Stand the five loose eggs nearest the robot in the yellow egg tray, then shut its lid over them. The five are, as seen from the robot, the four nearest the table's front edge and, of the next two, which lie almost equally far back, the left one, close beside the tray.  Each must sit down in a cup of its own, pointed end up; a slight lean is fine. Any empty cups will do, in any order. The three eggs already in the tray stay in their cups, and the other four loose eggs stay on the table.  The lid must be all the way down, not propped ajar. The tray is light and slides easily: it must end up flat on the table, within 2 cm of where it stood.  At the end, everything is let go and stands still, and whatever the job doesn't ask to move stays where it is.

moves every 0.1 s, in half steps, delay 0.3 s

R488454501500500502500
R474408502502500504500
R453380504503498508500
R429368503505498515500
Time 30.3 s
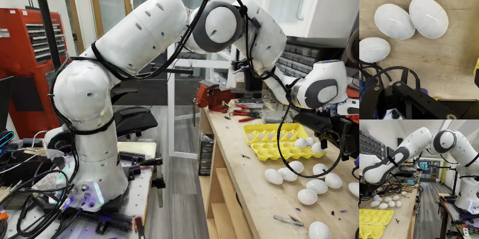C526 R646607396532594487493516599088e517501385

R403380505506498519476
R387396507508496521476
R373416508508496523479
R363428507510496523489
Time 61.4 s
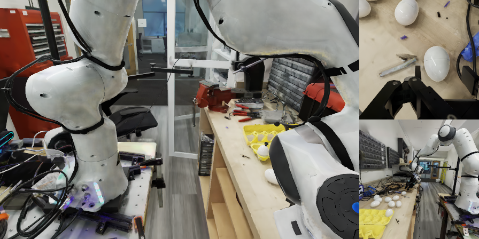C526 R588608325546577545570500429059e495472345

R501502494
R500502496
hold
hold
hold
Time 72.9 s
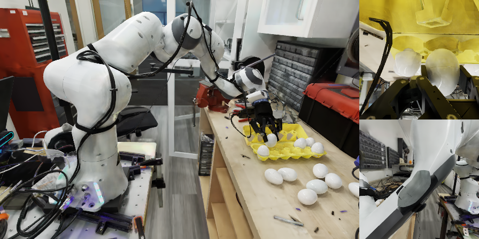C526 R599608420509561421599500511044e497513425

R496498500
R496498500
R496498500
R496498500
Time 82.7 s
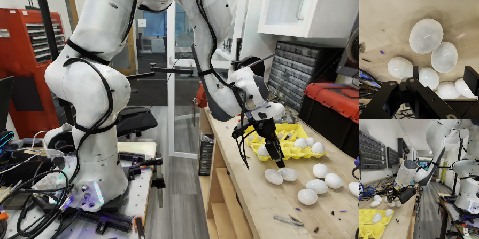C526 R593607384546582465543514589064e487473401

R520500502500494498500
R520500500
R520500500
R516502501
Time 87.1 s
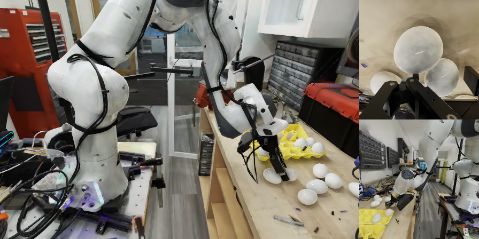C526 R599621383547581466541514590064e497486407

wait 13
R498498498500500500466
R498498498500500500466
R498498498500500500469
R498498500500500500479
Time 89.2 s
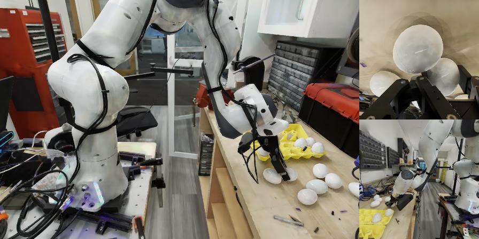C526 R599620383548581466541513590044e496484406

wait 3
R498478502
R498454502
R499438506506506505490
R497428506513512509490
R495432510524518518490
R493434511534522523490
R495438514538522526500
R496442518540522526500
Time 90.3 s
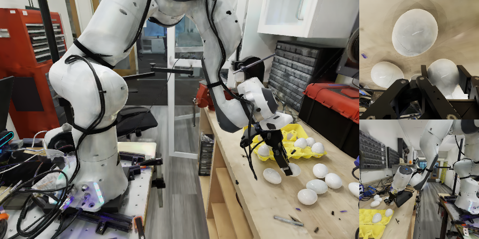C526 R601614385544584468544510589034e495479399

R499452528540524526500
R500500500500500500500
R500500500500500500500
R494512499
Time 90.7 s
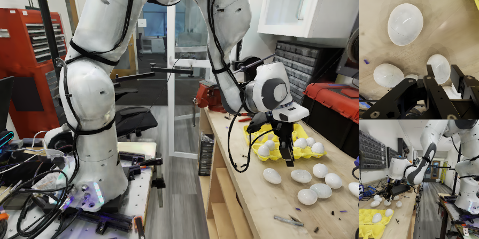C526 R601606387530594483555498584029e495472384

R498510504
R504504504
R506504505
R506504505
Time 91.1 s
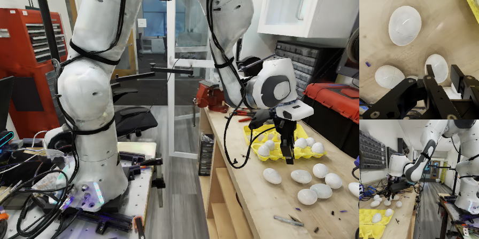C526 R600605386529594483554498584029e495471381

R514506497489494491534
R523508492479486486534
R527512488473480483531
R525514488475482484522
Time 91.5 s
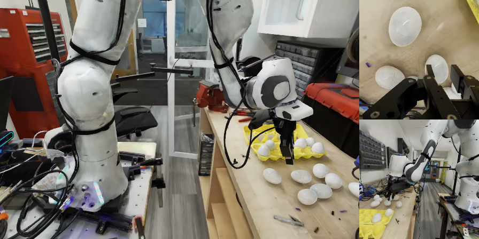C526 R600605386531594482553499585032e495471382

R525512488477484486513
R527508487477484486500
R532506485477484486500
R534504485477484486500
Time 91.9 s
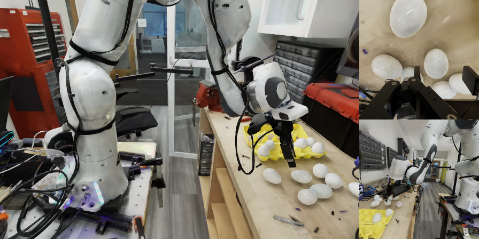C526 R602607385541588474544506590064e495474389

R533504489481488488500
R529502493487492491500
R524500496493496493500
R520498496494498495500
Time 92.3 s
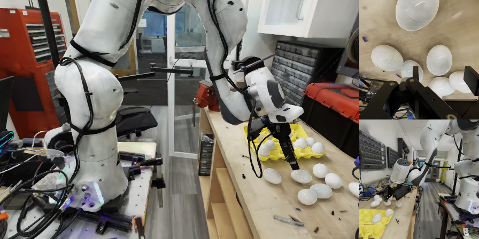C526 R604608383547583470537512592064e495476395

R518496496
R516494496
R514496497
R508500499
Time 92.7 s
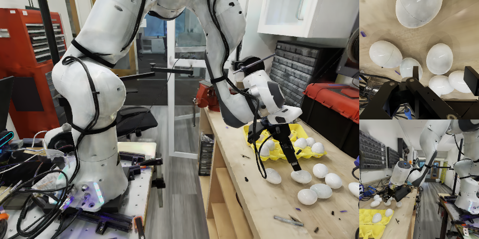C526 R606608383549582469536513592064e495478398

R504502498
hold
hold
hold
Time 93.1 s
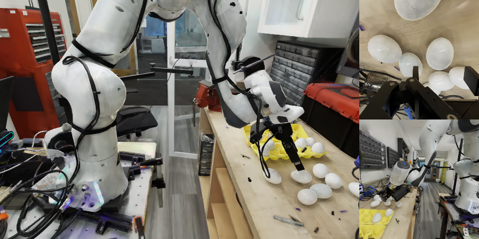C526 R607608383550581468536514592064e496479399

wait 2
R504518498
R507532495502498500500
R511544493
R511538493
R513536493
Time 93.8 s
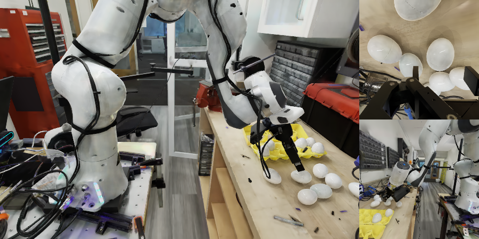C526 R607610382550581468536514592064e497481400

R515530495
R515526495
R515524495502498500500
R513522495
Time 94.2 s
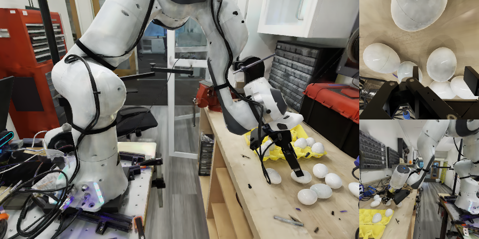C526 R608615382550581468536514592064e499484402

R513522495
R511522495
R511522495
R508516497
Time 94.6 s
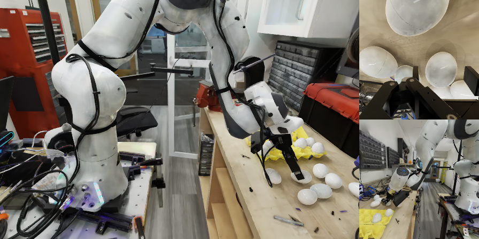C526 R609618381550581468535515593064e501487403

R506512497
R506506499
R504504498
R504504496
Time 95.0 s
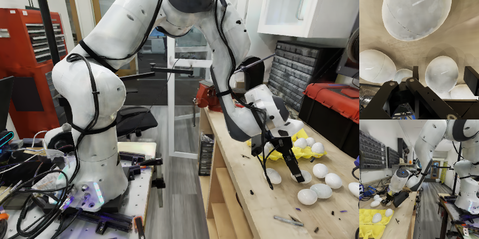C526 R610619381550581468535515593064e502489403

R504504496
R502504496
R502504500
R500504504
R499504506
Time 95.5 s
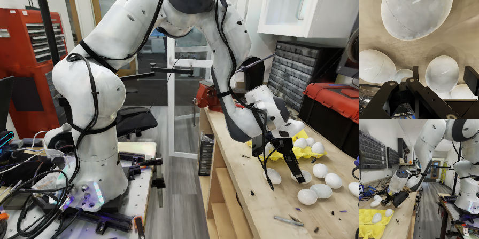C526 R610619380550581469535514593064e502489403

R499504506
hold
hold
hold
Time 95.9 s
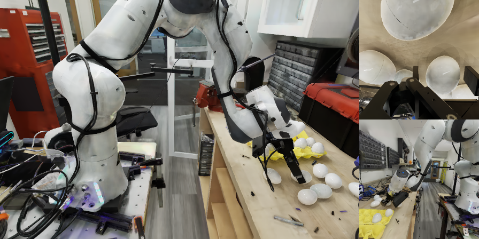C526 R610620381550581470535513593064e503489403

hold
hold
R500498498498500502466
R498498498498500502466
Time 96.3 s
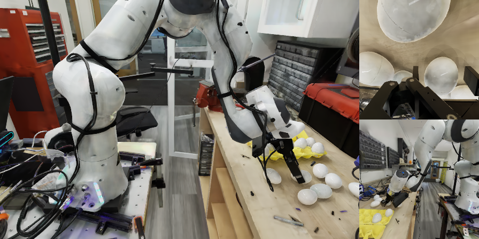C526 R610620381550581470535513593064e503489402

R498498498498500502469
R498496498498500500479
R498496498500500500485
R498496498500500500485
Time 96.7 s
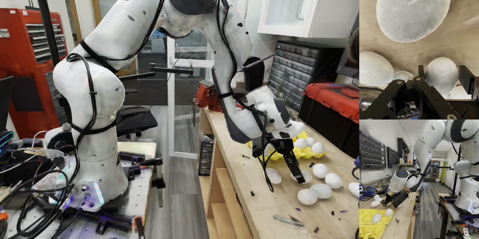C526 R610620381550581470535513593044e503489402

R498496498500500500485
R498496498
R498496498
R498496498
R498496498
R498474500
R498452500
R497438506508506505490
R491432509515510511490
R487436515526516519490
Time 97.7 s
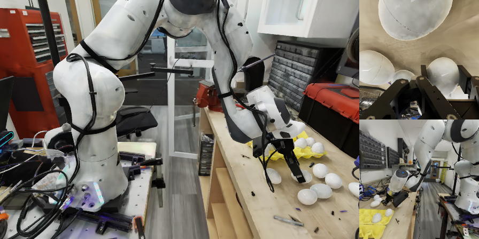C526 R612617380550581469535514593044e502487399

R482438516536520523490
R480446522540524526490
R479456526542524528490
R483466535542524528490
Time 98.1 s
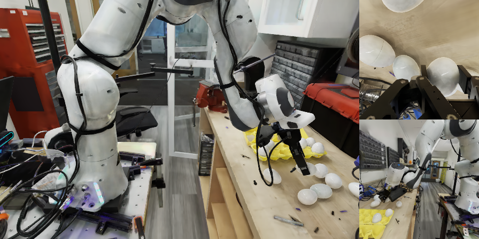C526 R613610382542587473541508591044e501480389

R490476539540524526490
R496484544540526526490
R500490546540528526490
R504494547540528528490
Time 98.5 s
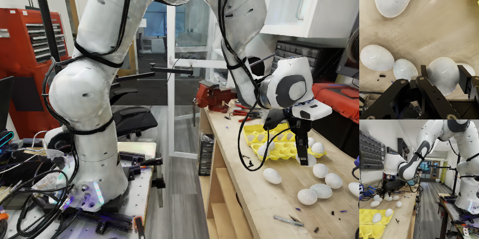C526 R610602386527596488552496585044e500474376

R508498547540528528490
R513504549540528526490
R517512552542530526490
R517518552542530528490
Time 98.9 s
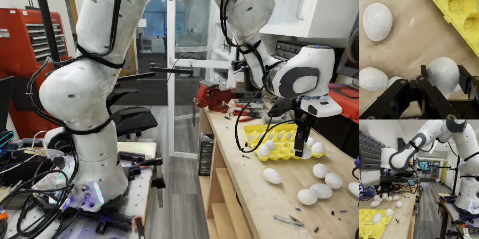C526 R609598392513599505564488576044e500474370

R519520550542530528490
R522522548542530528490
R522522546542532528490
R522524544542532528490
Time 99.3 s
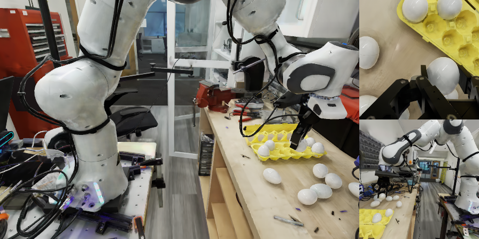C526 R608596401500596527577483562044e504478366

R520526542541532530490
R521528538541532530490
R521530536541534532490
R519532530539536532490
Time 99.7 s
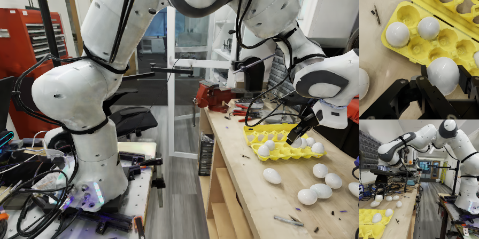C526 R609596407493589544585482550044e508482362

R520534526539536534490
R516536522539536534490
R516538518541536536490
R515542511541536536490
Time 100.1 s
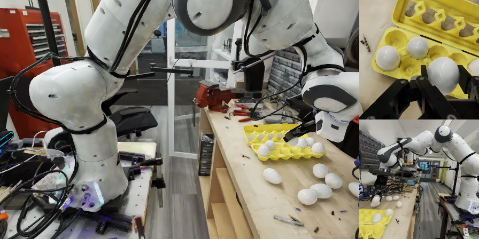C526 R609597412489577562593485535044e512489357

R515544507537534534490
R514542503529528529490
R514540501518520522490
R512538503508514517490
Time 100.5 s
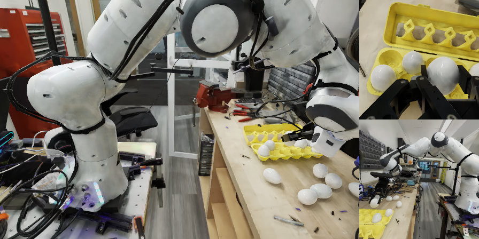C526 R610599414490562578598492519044e515495352

R510538503503510514490
R508540503501508512490
R508538501501508512490
R506536501501508512490
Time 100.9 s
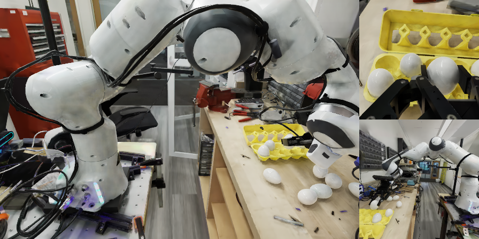C526 R611602414491555583599495514044e517500349

R506532501499508512490
R504530500499508512490
R504528498499508512490
R504528498499508512490
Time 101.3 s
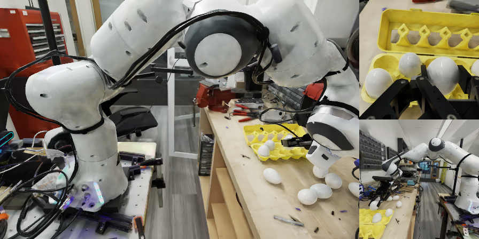C526 R611603415491555583599495514044e517501349

R504528498499506510490
R504522498499504506490
R504514498
R504506498
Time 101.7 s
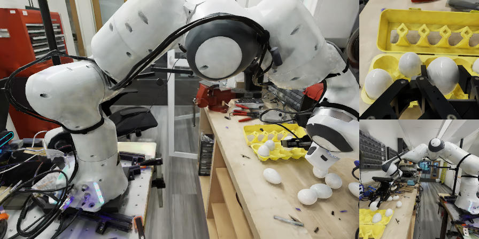C526 R611605415491554584599499512044e518502348

hold
hold
R498496500
R496498498
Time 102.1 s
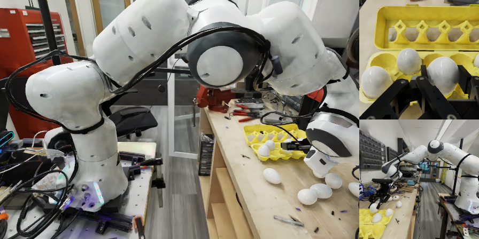C526 R612607414491554584599500511044e519505348

R494498497
R494498497
R494496497
R494496499
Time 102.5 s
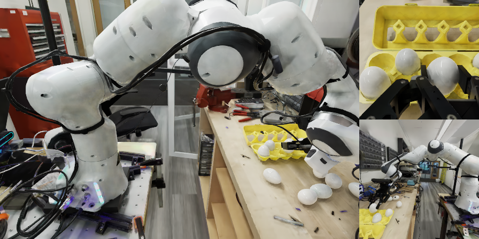C526 R612607415491554584599500511044e519505349

R494496499
R496496500
R496496500
R496496500
R496498500
R494500499
R496502500
hold
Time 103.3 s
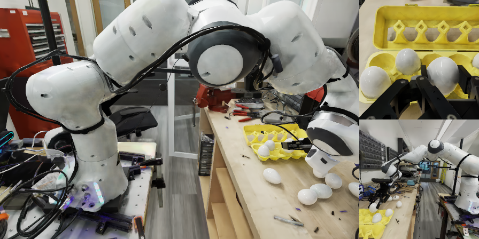C526 R612607414491554584599500511044e519504349

hold
hold
hold
R502512500
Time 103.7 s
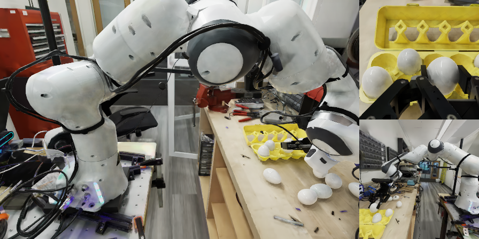C526 R611607414490554583599501511044e518504349

R504522500
R504528500
R508532503
R510534505
R513536507
R513536507
R516536505
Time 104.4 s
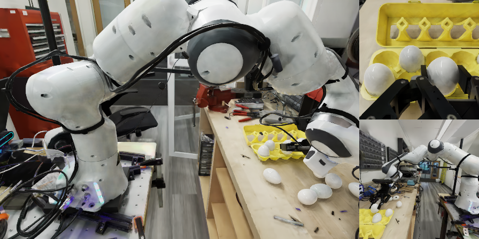C526 R610609414490554583599501511044e519504349

R516536503
R518532504
R518530502
R518526502
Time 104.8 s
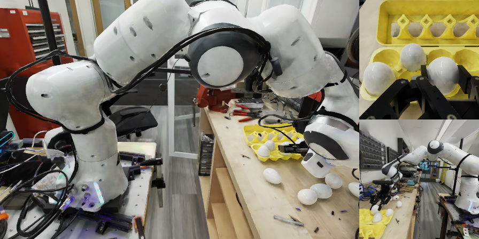C526 R609611414489554583599502512044e519505349

R520524502
R520522502
R520522502
R518520504
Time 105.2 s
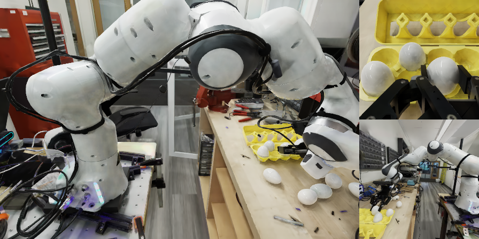C526 R609611414489554583599502512044e519506349

R514514503
R510506503
R506500501
hold
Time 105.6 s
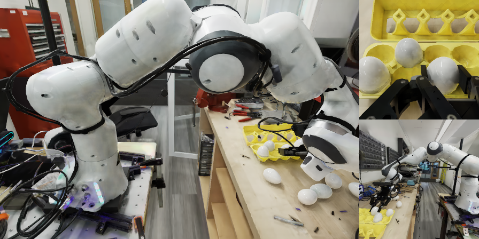C526 R611614414491554584599500511044e520508349

hold
hold
R496498500
R496498500
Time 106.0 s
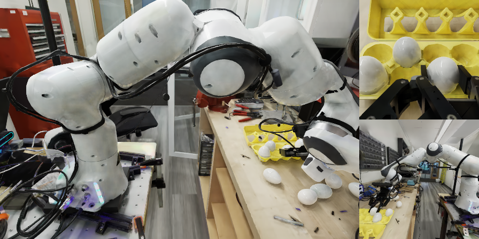C526 R612614415491554584599500511044e520509349

R496498500
R496498500
R496498500
hold
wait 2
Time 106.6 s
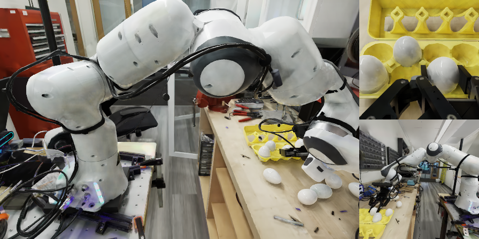C526 R612615415491554583599500511044e520509349

hold
R498498500
R498498500
hold
R498498500500502502514
R498498500500502502509
R498498500500502500509
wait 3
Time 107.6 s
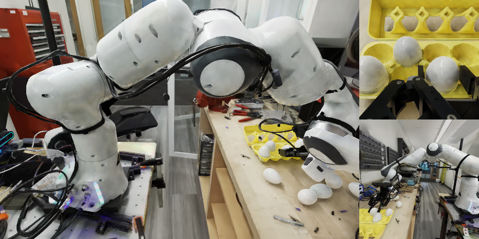C526 R612615415491554583599500511053e520509349

hold
hold
R498496500
hold
hold
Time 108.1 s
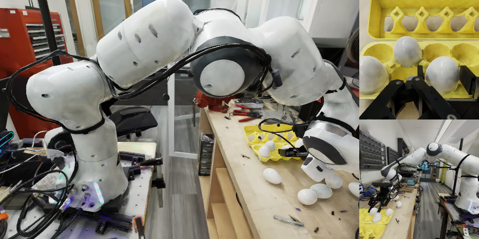C526 R612615415491554583599500510053e520509349

R498470482
R495442465
R483430442500494500500
R469428429500486502500
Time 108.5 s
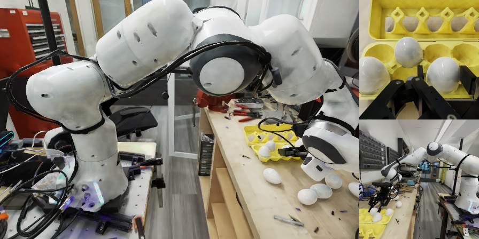C526 R612614414491555583599500510053e519507348

R462444432500484502500
R453466427498480502511
R447482423498474502511
R444490416498470500508
